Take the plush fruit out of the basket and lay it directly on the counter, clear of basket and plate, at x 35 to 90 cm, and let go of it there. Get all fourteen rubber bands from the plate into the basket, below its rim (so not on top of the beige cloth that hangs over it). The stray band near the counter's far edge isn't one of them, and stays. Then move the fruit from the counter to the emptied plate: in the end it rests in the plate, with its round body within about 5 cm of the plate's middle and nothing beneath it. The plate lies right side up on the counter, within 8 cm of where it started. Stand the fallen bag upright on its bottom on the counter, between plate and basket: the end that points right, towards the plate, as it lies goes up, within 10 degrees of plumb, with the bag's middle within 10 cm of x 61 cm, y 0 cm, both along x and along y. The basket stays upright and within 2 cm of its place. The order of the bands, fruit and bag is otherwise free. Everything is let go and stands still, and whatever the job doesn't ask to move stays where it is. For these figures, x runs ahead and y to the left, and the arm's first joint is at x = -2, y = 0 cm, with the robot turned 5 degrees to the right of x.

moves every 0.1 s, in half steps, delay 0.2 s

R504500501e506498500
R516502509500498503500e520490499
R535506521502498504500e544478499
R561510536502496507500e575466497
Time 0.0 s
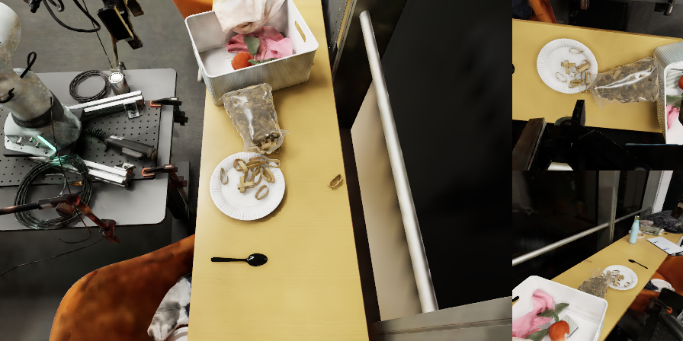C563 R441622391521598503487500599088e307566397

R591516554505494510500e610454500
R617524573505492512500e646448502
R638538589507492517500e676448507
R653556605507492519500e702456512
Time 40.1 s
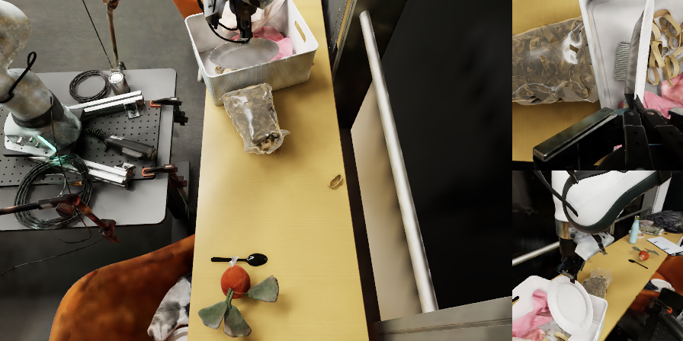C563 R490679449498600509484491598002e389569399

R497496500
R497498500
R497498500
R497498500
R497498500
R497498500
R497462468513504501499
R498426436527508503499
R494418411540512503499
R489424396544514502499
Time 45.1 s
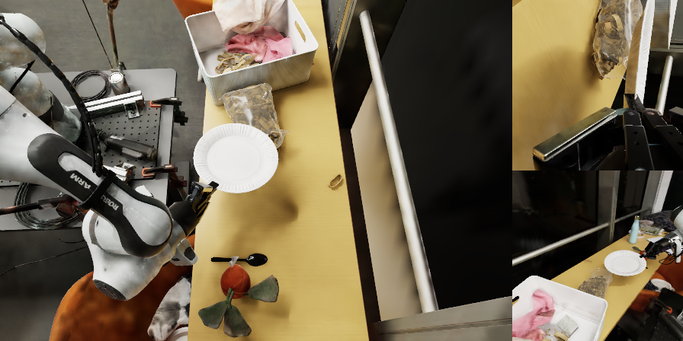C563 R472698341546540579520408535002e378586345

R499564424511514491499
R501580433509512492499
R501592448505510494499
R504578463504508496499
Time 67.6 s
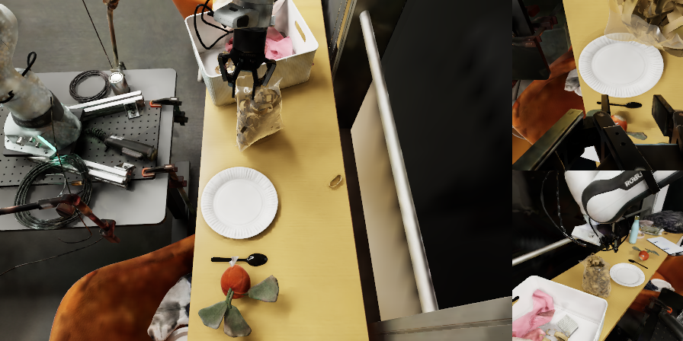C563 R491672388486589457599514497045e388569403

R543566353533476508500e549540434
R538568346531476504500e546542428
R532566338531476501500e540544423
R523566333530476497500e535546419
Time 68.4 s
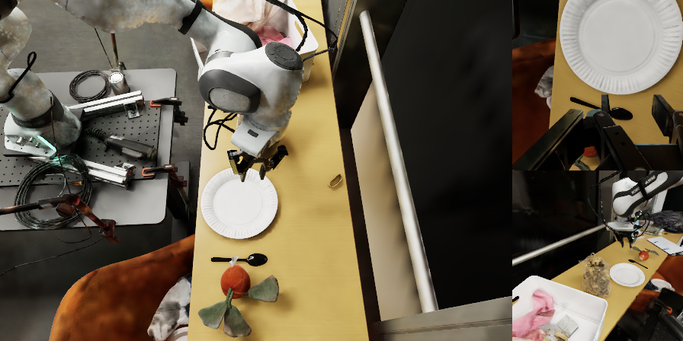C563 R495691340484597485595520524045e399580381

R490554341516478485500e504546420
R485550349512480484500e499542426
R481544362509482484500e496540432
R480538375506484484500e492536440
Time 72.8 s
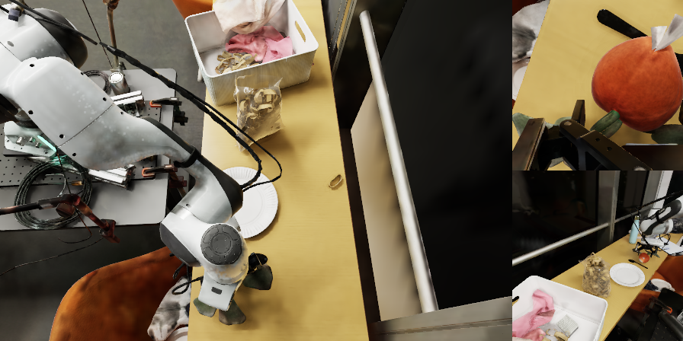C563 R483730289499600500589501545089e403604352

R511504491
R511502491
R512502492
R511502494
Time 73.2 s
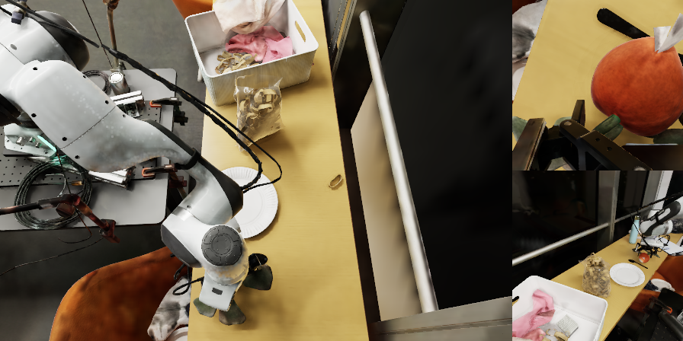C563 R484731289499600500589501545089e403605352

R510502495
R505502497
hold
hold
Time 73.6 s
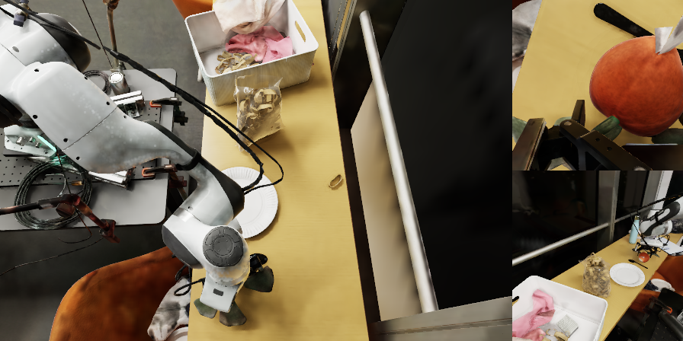C563 R485731288500600500590500544089e404606352

hold
hold
R497498503
R497498503
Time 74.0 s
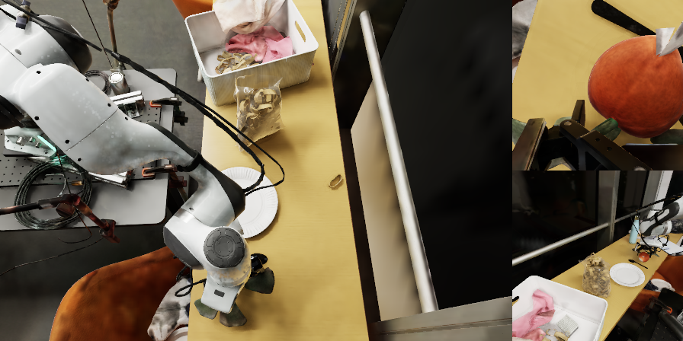C563 R485731287500600500590500544089e404606352

R497498503
R497498503
R497498503
R497498503
R494498513
R491496519
R489496525
R487496523
R483494525
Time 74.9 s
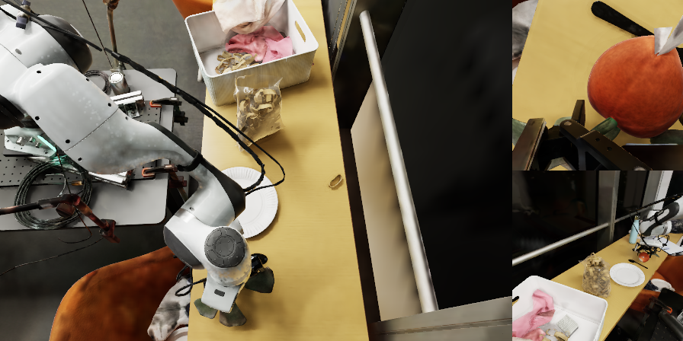C563 R485731288500600500590501544089e404606352

R483492525
R482490527
R482490529
R483490525
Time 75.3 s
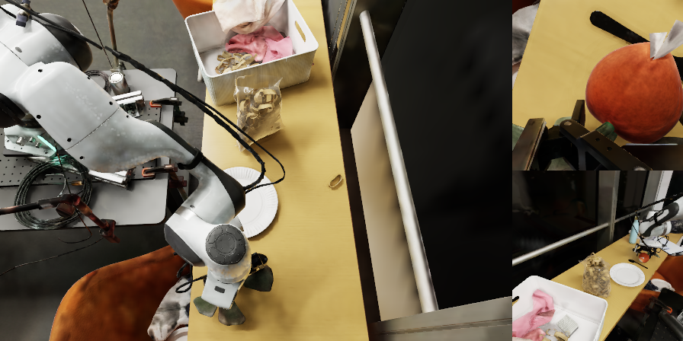C563 R484732290498600501590501544089e404605352

R487490521
R489490515
R491490510497500495500
R492492509497500495500
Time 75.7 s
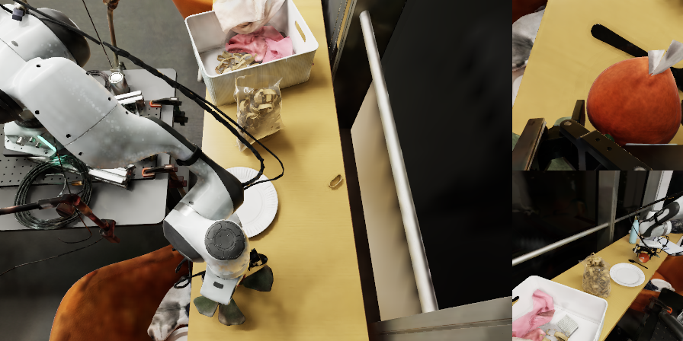C563 R483732292498600501590502544089e404604353

R491494510
R491498510
R492502509
R496504504
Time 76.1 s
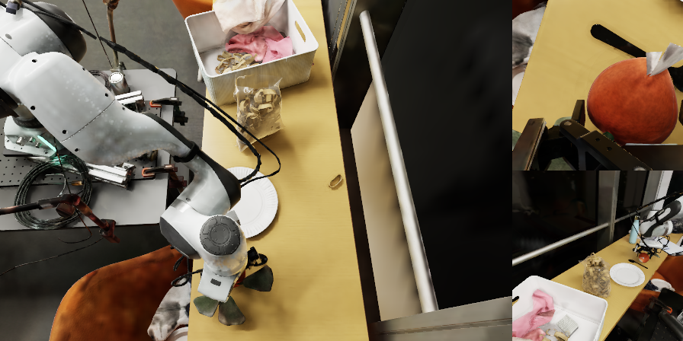C563 R483730293500600500590500544089e403602354

R499504501
R503504500
R504502498
R504502498
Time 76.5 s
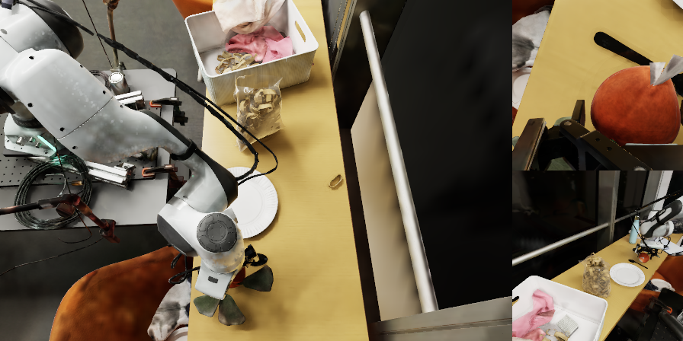C563 R482730294500600500590500544089e402600354

R504502498
R504502498
R504502498
R504502498
R504502498
R504502498
R504502498501500499460
R503502497501500499460
R503502497500500500460
R501502496500500500460
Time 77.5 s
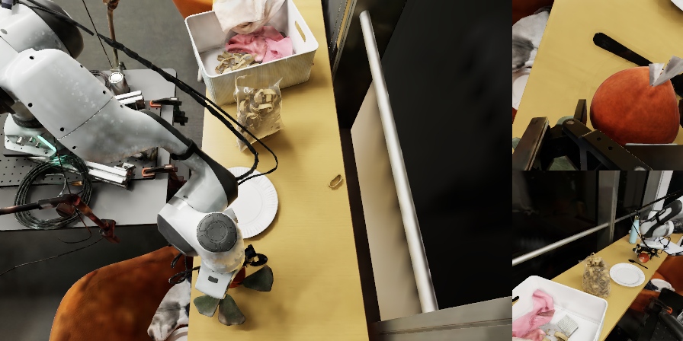C563 R482730294500600500590500544076e402600354

R503504497500500500460
R501504499500500500460
R501504499500500500460
R501504499500500500460
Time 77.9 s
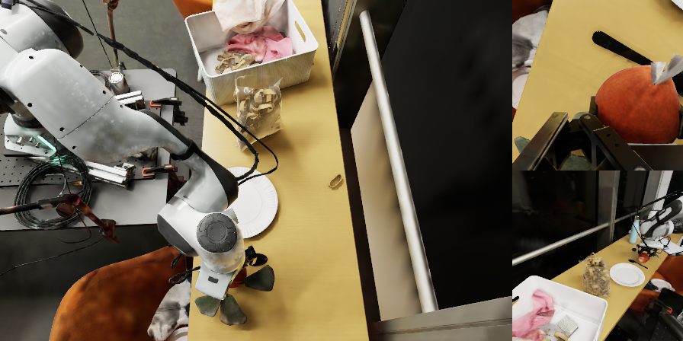C563 R482730294500600500590500543064e402600354

R501504499
R501504499
R501504499
R501504499
R501474501
R500444503
R502434531
R498428562
R489432579
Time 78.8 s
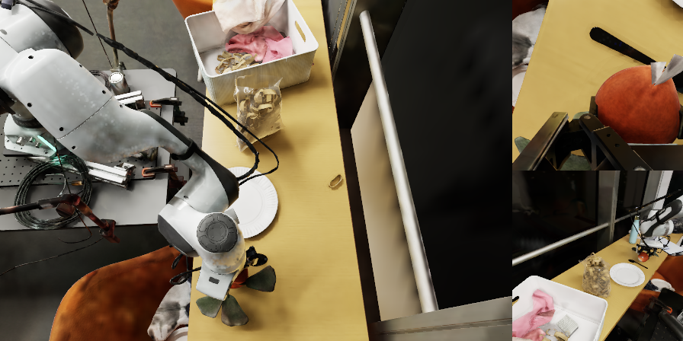C563 R484728293502600499590499544064e402599355

R479446599502500507490
R474460611502500507490
R471470616502500507490
R470474591500500506490
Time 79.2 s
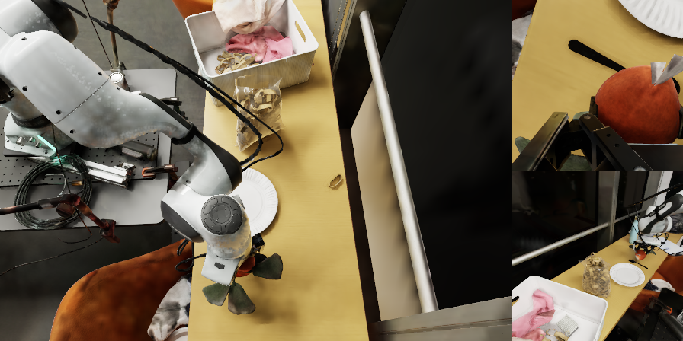C563 R487723301503600500590497544064e401595358

R471474587
R472474588
R474476601
R475476582
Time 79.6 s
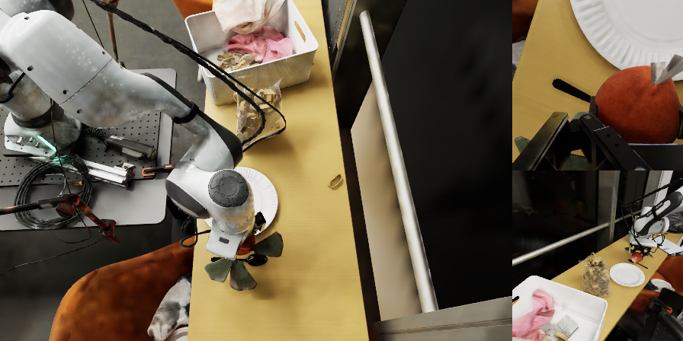C563 R488722316501600502590498544064e401591363

R475476585
R474474586
R474476595
R472476577
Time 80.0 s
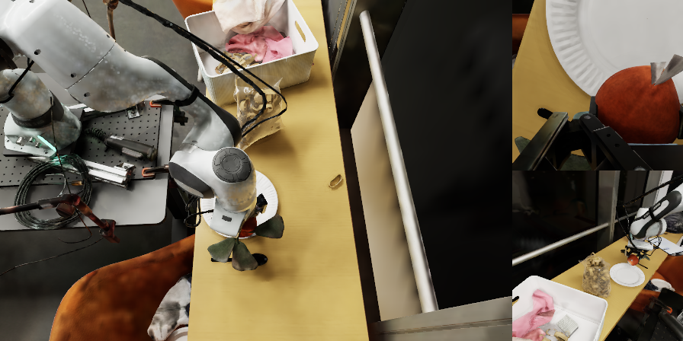C563 R489723328501600503590498544064e402588368

R471484574495500503490
R471492568493500502490
R472498564493500502490
R472500558
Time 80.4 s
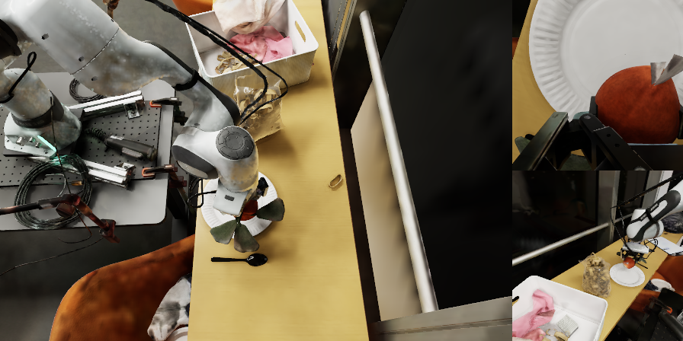C563 R489723339501600503590498544064e402586372

R473494543
R472496523
R472500510
R473504503
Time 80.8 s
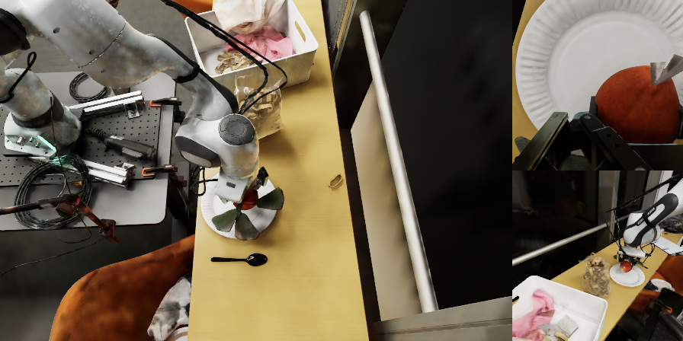C563 R489725346500600502590499544064e403586374

R475508501
R476510500
R479512500
R479512500
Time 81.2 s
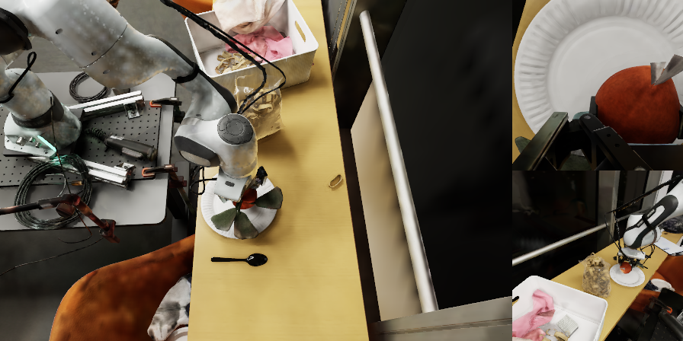C563 R489727347501600502590499544064e403586374

R480508498
R480502498
R480500498
R480500498
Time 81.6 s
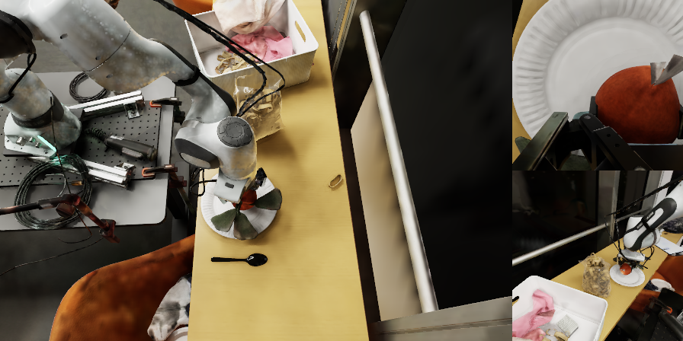C563 R488729347501600502590498544064e404587374

R480500498
R480500498
R480500498
R480498498
R481498497
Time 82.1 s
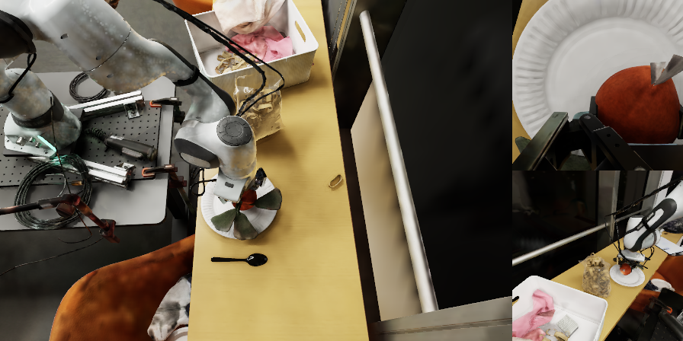C563 R488730347501600501590499544064e404587374

R483498498
R487498499
R493498502
R497498503
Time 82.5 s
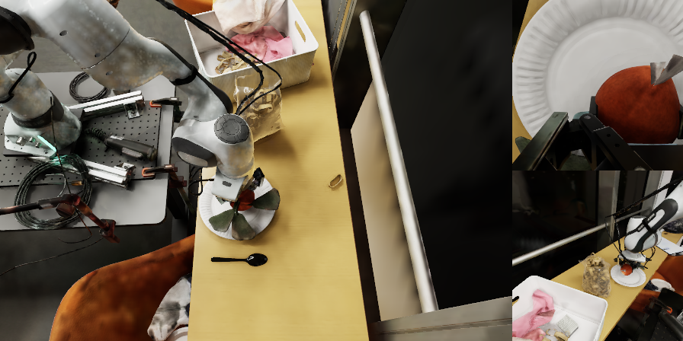C563 R487730346501600500590500544064e404586375

R502498504
R502498504
R503498503
R503498503
R503498503
R503498503
R503498503
R503498503
R503498503
R503498503501500501525
R503496503501500501525
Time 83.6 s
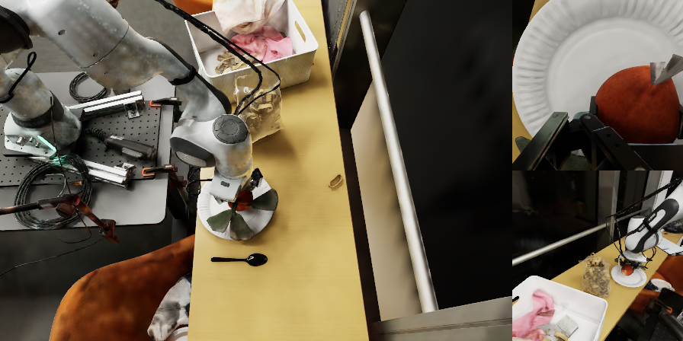C563 R486730346500600499590500544064e403586375

R503494503501500501525
R506494500501500499518
R505448497501500499509
R507404495
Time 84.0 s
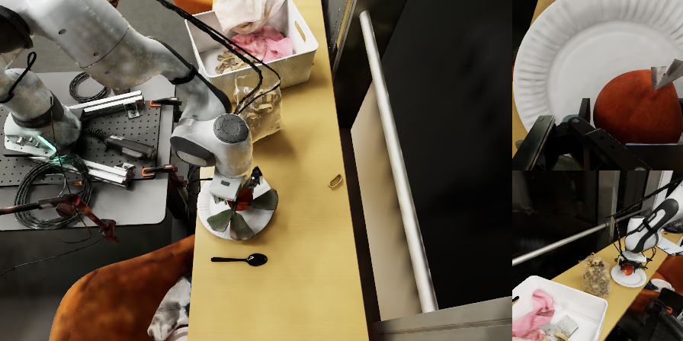C563 R485730347499600500590501544084e403585375

R505360494
R504334496
R500324497
R496328499
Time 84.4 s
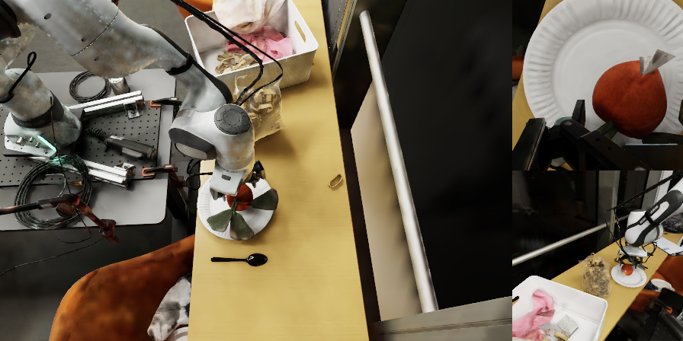C563 R486719347499600499590501544088e399581377

R494380500
R494432500
R496476499
hold
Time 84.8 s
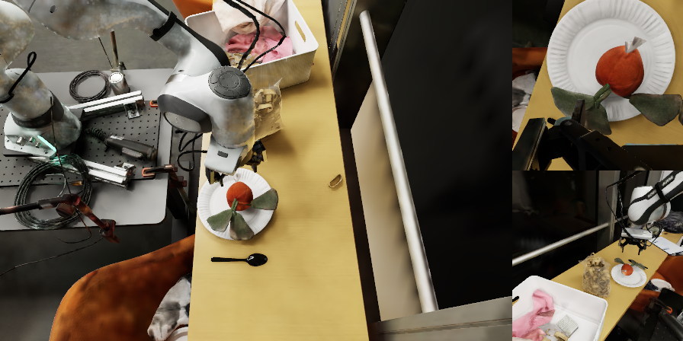C563 R486696347499600498590502544088e389572381

R499508499
R501504499
R504502498
R505502497
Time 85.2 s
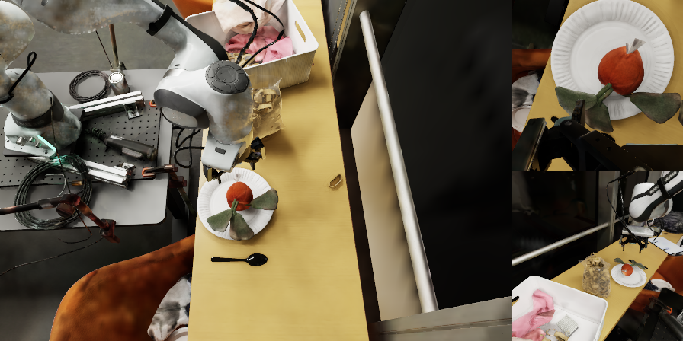C563 R485694347499600499590502543088e388570382

R505502497
R507502498
R506502500
R506502500
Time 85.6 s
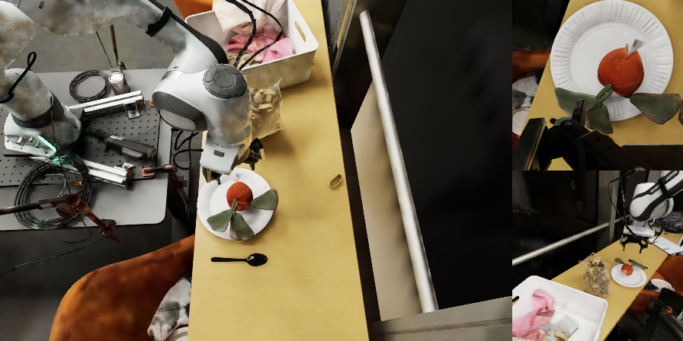C563 R485694347499600501590500544088e388570381

R507502498
R505502497
R504500498
hold
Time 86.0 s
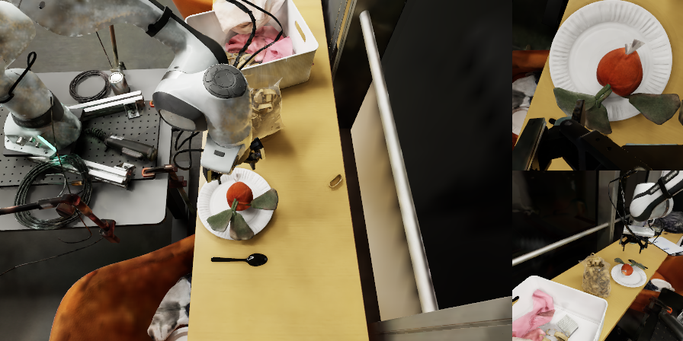C563 R486694347500600501590500544088e388570381

hold
hold
hold
hold
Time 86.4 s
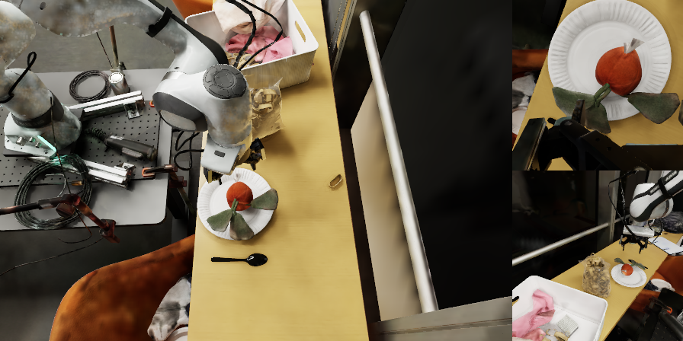C563 R486694347500600501590500544088e388571381

hold
hold
hold
hold
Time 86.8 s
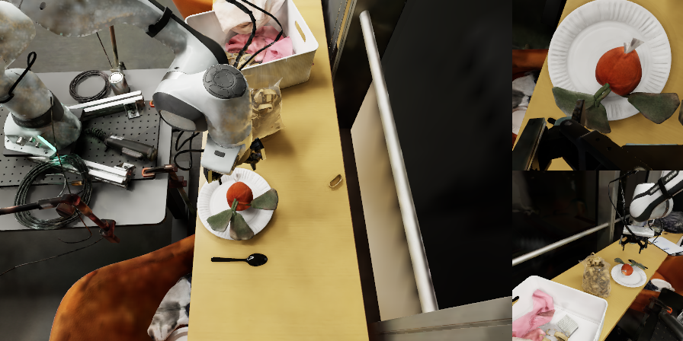C563 R486694347500600501590500544088e388571381

hold
hold
hold
hold
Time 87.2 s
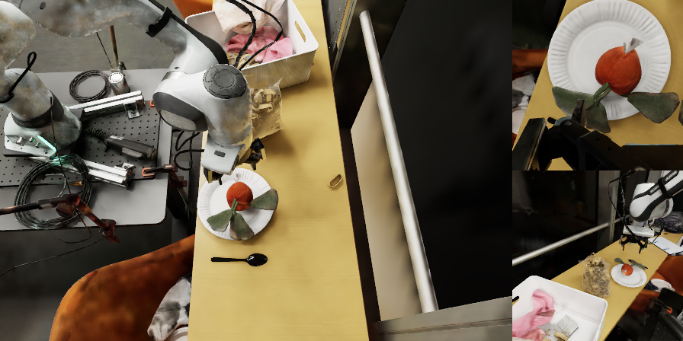C563 R486694347500600501590500544088e388571381

done
